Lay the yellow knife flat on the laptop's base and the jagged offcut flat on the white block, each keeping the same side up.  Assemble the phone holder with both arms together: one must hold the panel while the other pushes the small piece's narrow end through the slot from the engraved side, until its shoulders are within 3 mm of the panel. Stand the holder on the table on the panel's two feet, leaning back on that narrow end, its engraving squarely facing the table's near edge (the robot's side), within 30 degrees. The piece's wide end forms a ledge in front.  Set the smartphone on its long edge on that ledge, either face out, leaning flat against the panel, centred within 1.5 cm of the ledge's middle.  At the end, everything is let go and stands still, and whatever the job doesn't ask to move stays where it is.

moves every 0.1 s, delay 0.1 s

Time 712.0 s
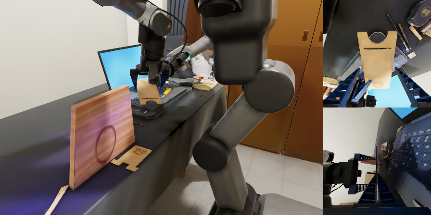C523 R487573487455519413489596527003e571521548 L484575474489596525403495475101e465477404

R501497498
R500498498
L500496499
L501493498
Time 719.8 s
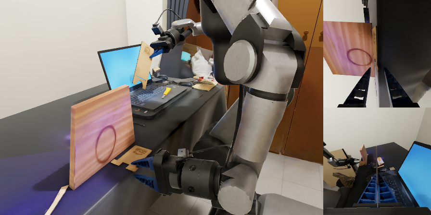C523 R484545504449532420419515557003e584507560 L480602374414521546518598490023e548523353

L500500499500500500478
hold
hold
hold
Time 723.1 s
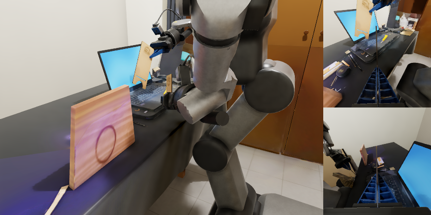C523 R484545504449532420419515557003e584507560 L507575437475540588597504525002e523493337

L484496523492496484499
L488493519494497483499
L491489516496497482499
L494489511496497483499
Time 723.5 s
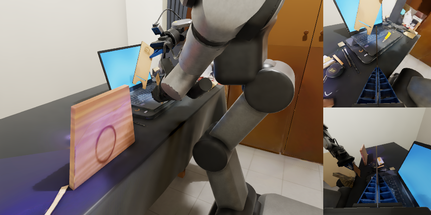C523 R484545504449532420419515557003e584507560 L503574445485554583594482529002e527495337

L494487509497496483499
L496488508496498483499e487508503
L497487509497499483499e475505504
L498487509497500483499
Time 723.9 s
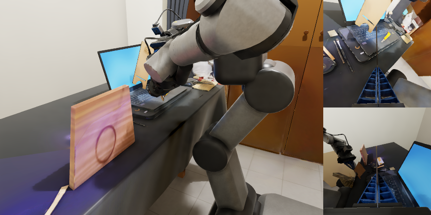C523 R484545504449532420419515557003e584507560 L501570448497561579584459535002e528500338

L498489509497499482499
L497489509496499482499
L498489508496499482499
L497488509497499483499
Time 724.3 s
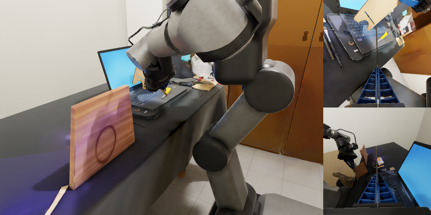C523 R484545504449532420419515557003e584507560 L502565452513563576569439539002e517502341

L497489508496498482499
L498490508496498482499
L499490508497499482499
L499490508497499481499
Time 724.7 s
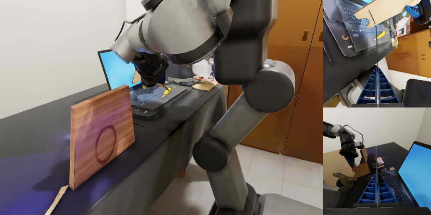C523 R484545504449532420419515557003e584507560 L501560455528562574549425544002e507504346

L499489509496499481499
L498490510496499483499
L497491510497499484499
L497494508498499488499e492512513
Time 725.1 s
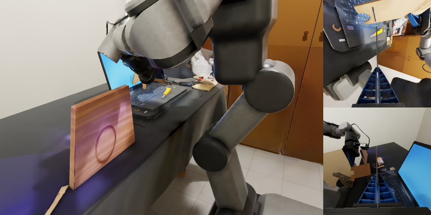C523 R484545504449532420419515557003e584507560 L500556458542556571528417549002e500508351

L496497506499499493499
L496498505499499495499
L496499504499500496499
L498500504
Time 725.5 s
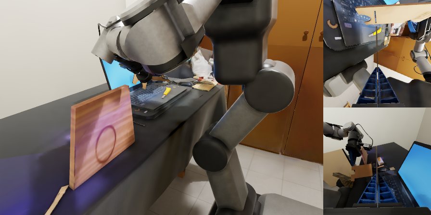C523 R484545504449532420419515557003e584507560 L498555460546554571521416550002e497510355

L499501502
hold
hold
hold
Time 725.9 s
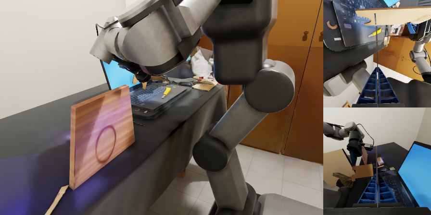C523 R484545504449532420419515557003e584507560 L498555461546553571520416550002e495511357

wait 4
L497501501499503497499
L493502502499506495499
L489501505499507495499
L489501505498508495499
L487501505498506496499
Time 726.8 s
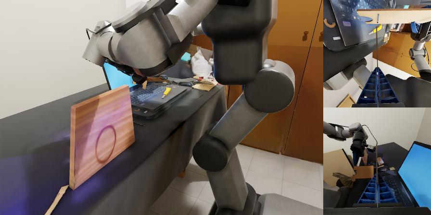C523 R484545504449532420419515557003e584507560 L495556461557551564518416551002e490513364

L486500506499504497499e480493519
L490500505e484489511
L492501503
L496499502
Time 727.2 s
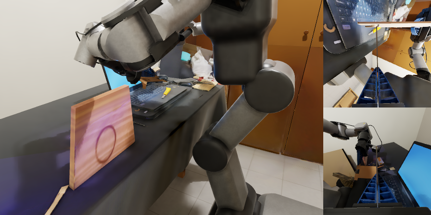C523 R484545504449532420419515557003e584507560 L491557463561550561518416551002e485512369

L498497503
L500496503e494490500
L500496503e493488499
L500497502
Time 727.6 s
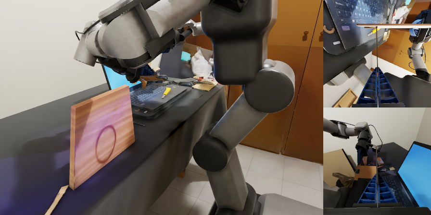C523 R484545504449532420419515557003e584507560 L491555464561550562517416551002e483510370

L501496502
L500497502
L498499502
L497501501
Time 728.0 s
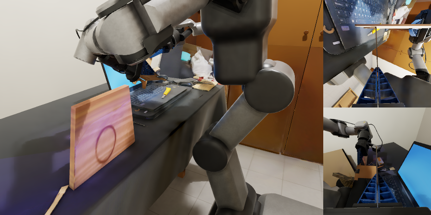C523 R484545504449532420419515557003e584507560 L491555464561550561518416551002e482508369

L498502500501499501499e497492498
L499503500501498502499e499490494
L500503500500497503499
L500503502500497503499
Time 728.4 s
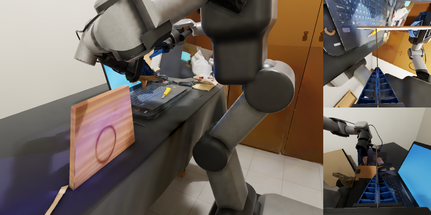C523 R484545504449532420419515557003e584507560 L491556465558550564518416550002e482506368

L500503503501497502499
L497502505
L496502505
L496501504
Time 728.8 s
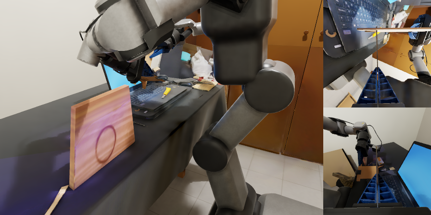C523 R484545504449532420419515557003e584507560 L490557466556551565518415550002e483506368

L498500502
hold
hold
hold
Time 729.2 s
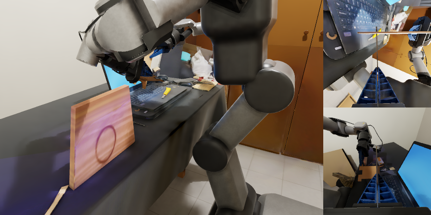C523 R484545504449532420419515557003e584507560 L489557467556551565518416550002e482507369

L498500502
L496501503
L491502506
L487502509
L484502511
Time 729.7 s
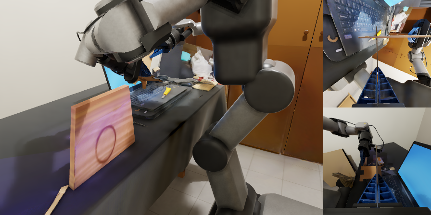C523 R484545504449532420419515557003e584507560 L486558469556551565518415550002e481508372

L483503512
L482503513
L483503512
L490502508
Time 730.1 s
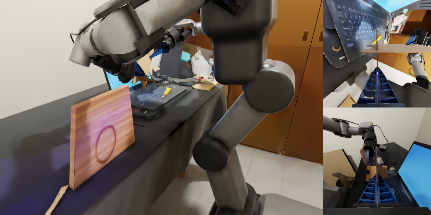C523 R484545504449532420419515557003e584507560 L479559474556551565518415550002e478509379

L491501507
L491501507e493495511
L491501507e493494510
L493501505
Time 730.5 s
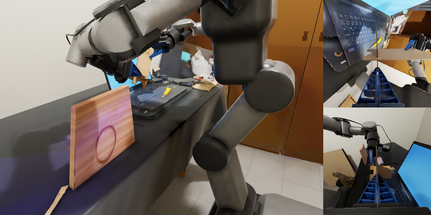C523 R484545504449532420419515557003e584507560 L476560476556551565518416550002e476509383

L493501504
L494501504
L494501504
L496500503
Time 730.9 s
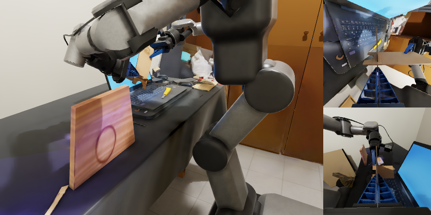C523 R484545504449532420419515557003e584507560 L474560478556551565518415550002e475508386

L497500502
L496500502e496493504
L497500502e496493503
L498500501
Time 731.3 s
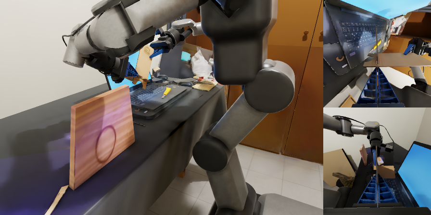C523 R484545504449532420419515557003e584507560 L473560478556551565518416550002e474508388

hold
hold
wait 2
L499499501500499500535
L499499500500499500535
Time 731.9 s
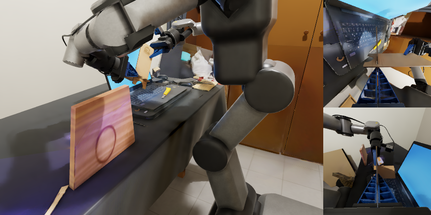C523 R484545504449532420419515557003e584507560 L472560479556551566518415550011e474507388

L500500499499500500525
L500500499499500500506
L501500500
hold
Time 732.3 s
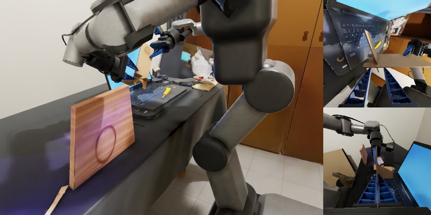C523 R484545504449532420419515557003e584507560 L472560479556551565518416551035e474507388

hold
L498500498
L497499497
L494495493
L490490490501499501500
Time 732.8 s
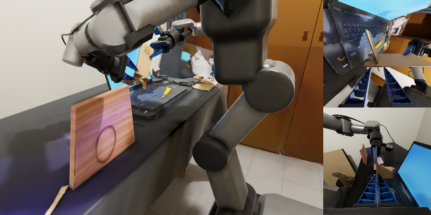C523 R484545504449532420419515557003e584507560 L472560477556552565518416551035e474506386

L484485485501497502500
L482483481501497502500
R504501504501499499498 L483484481501497502500
R509501507501498497498 L485485483501497502500e499484484
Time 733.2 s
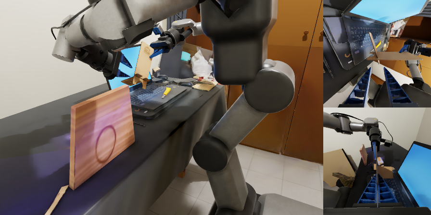C523 R485545503450532419419515556003e584506561 L465554470551552568518416551035e473502382

R519501516502497493498 L490490488501498502500e499486488
R526501523503496491498 L493495492
R518500519503498494498 L498497497
R517500518503498493498 L499498499
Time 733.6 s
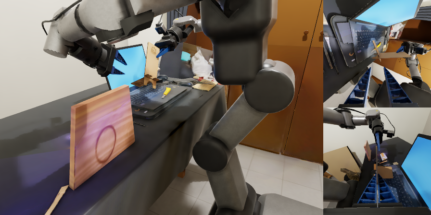C523 R493546510458539418418522553003e586501563 L462551466549553569519416551035e473498378

R524501520503496491498
R527501525504496490498
R528500525504497490498
R528500525504496490498 Le498493498
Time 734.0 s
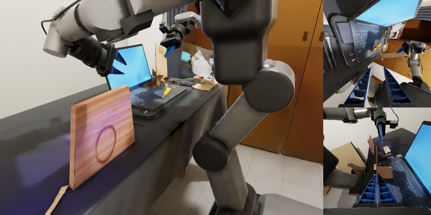C523 R504546517469547417418531548003e588495565 L462551466549553569519416551035e473498378

R528500525503496490498 Le498492498
R527500525503496490498
R528501525504496490498
R527501524504497490498
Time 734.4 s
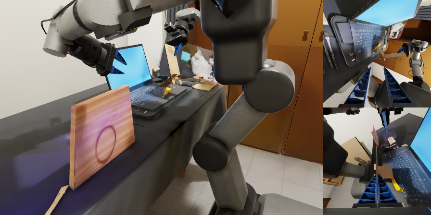C523 R517546526483553417420542544003e588490566 L462551466549553569519416551035e473496378

R528503524504496490498
R529505524504496489498
R522505519503497492498
R519512514504497492498
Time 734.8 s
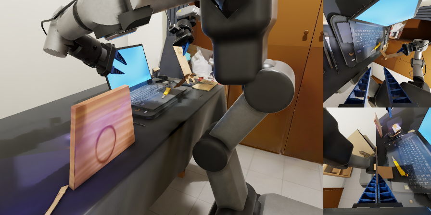C523 R528548534495558419424551541003e586486567 L462551466550553569519416551035e473496378

R519520511504496490498
R515526506503496491498 Le499494498
R509529502503497493498 Le499493499
R507527497502498496498
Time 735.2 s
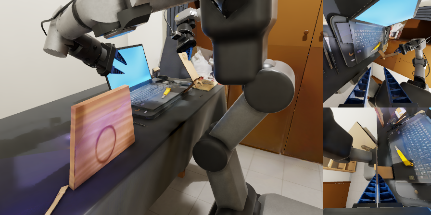C523 R534558536507561421429558539003e582483567 L462551466550553569519416551035e472495378

R507523496
R509519496
R510517496e499500500
R509515496e498498500
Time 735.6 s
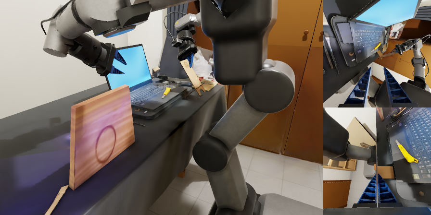C523 R537566534507562422429558539003e581486566 L462551466550553569519416551035e472495379

R508512498
R504507499
R503507499
R503507500
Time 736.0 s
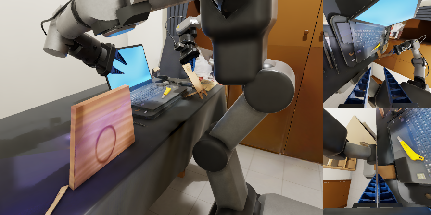C523 R539569533508562422429558540003e580486566 L462551466550553569519416551035e472495379

R503508499
R502505500 Le499494499
R502505500 Le499494499
R502507501e495498500
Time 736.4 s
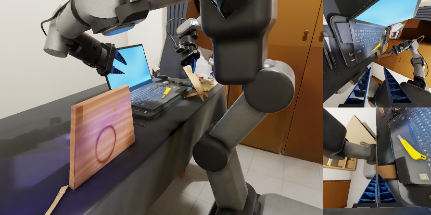C523 R540571532508562422429559539003e580487566 L462551467550553569519416550035e472494379

R502506501e494497500
R501503502
R501503502
R500503502
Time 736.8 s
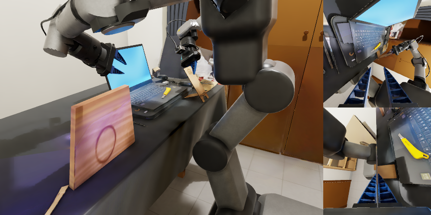C523 R540572532508561421429559539003e579486566 L462551466550553569519416551035e472493379

R500503502
R500503502
R500503502
R500503502
R501502502
R501502502
R500502502
R501502502
R501502502
R501502502
R500502502
R500502502
R501502502501500500534
R501502502501500500534
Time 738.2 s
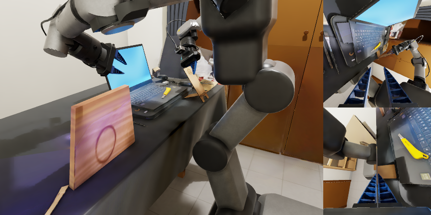C523 R540573532508562422429559539011e579486566 L462551466550553569519416551035e472493379

R501501501500500499525
R500500500500500500506
hold
hold
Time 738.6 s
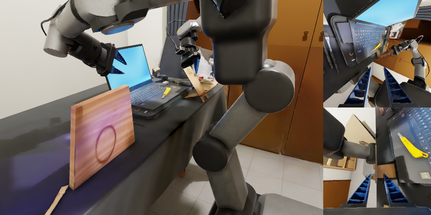C523 R540573532508562422429559539035e579487566 L462551466550553569519416551035e472493379

hold
R500498503
R499496505
R498491513501500500506
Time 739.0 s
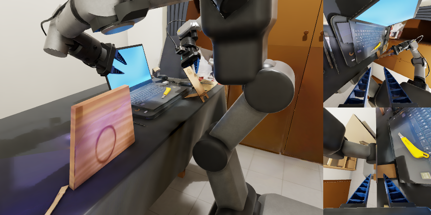C523 R541573533508562422430559539035e579486566 L462551466550553569519416551035e472493379

R497486520501500500506
R495487530503502501519
R495491535506504501516
R496494526505503501509
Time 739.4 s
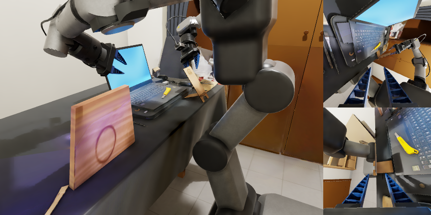C523 R540569543507565424430557543055e578485566 L462551466550553569519416551035e472493379

R496499527507503501517
R496503533509505501517
R496504535510506501510
R498506535511506501517e498492501
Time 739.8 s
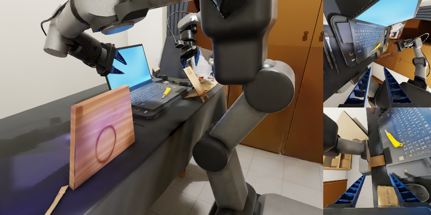C523 R539569555502573432433551553072e578483566 L462551466550553569519416551035e472493379

R498507536512506501516e498492500
R498507538512506500509
R498504523507504500500
R498505522507504500513
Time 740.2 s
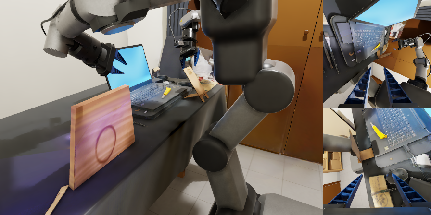C523 R538572569496582443437542565088e578481566 L462551466550553569519416551035e472493379

R497508530510505501513
R497509537512506501508
R498511535512506501500
R498514535512507500500
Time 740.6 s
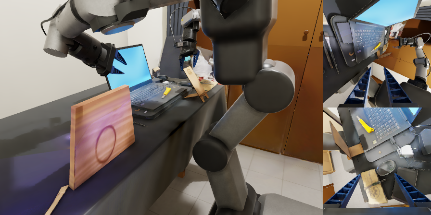C523 R537576582491590457441530575100e578481566 L462551466550553569519416551035e472493379

R499514530511506500500
R500519528511506500500
R500522525511506501500
R500522521510506500500
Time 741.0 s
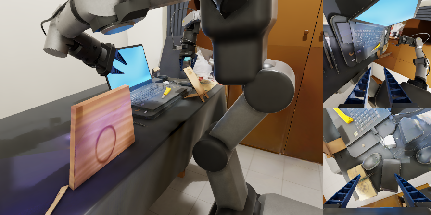C523 R536583595486596474449516585100e578482566 L462551466550553569519416551035e472493379

R501513510506503500500
R500511507505502500500
R500512509505503500500
R501512510505503500500
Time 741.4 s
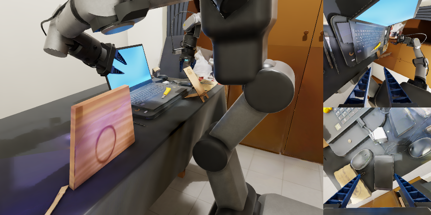C523 R536588600485598484453508588100e579483566 L462551466550553569519416551035e472493379

R500511506504502500500
R501509505503501500500
R500508502502501499500e501508499
R500507503
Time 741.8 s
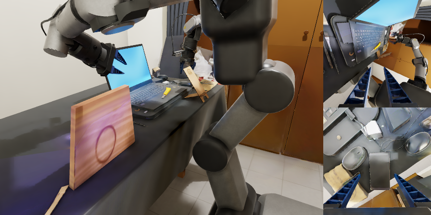C523 R536591603486598490455503589100e579485566 L462551466550553569519416551035e472493379

R497506502501501501500
R499506503502502501500
R499506503502502500500
R501503502
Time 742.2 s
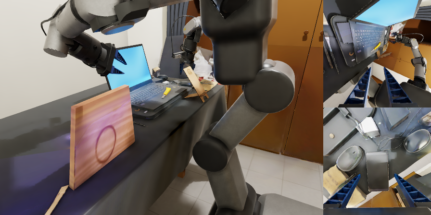C523 R536593604484598492457501590100e579487566 L462551466550553569519416551035e472493379

hold
hold
hold
R500505500500499500494
R501508500500498500494
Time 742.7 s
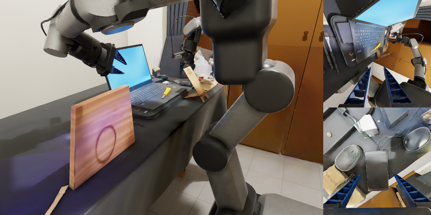C523 R536594605485599493457500590099e579488566 L462551466550553569519416551035e472493379

R502514500
R502518500500498501500
R502518499
R501515499
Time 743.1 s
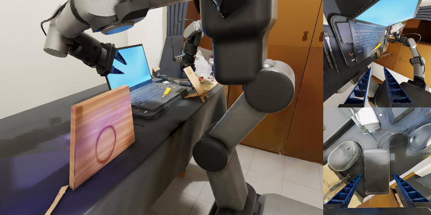C523 R537600605485599492454500589095e577492565 L462551466550553569519416551035e472493379

R500509499
R500505498
R499502499500500500494
R499501499500500500494
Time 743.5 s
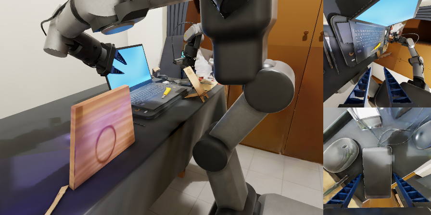C523 R537602605485599493455500589093e576495564 L462551466550553569519416551035e472493379

hold
hold
hold
hold
R499500500500499500475
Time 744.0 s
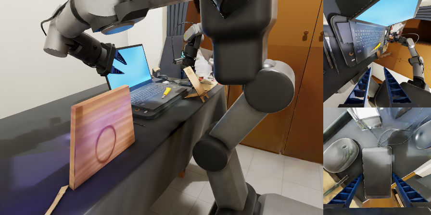C523 R537602605485599493455500589090e576495564 L462551466550553569519416551035e472493379

R499500500500499500475
R499501499499500500486
R499501499499500500488
R499501499500500500488
